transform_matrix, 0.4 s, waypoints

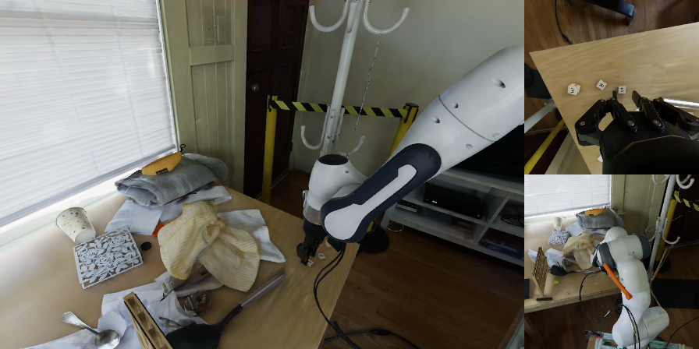R 512 246 28, 2 1 -100, -29 96 1, 41. Camera 146 672 642, 72 -47 -52, -52 -85 5
matrix: -0.956 -0.294 0.022 0.512 -0.294 0.956 0.013 0.246 -0.024 0.006 -1.000 0.028; gripper: 0.041

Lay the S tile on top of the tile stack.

matrix: -0.956 -0.293 0.003 0.505 -0.293 0.956 -0.002 0.240 -0.003 -0.003 -1.000 0.015
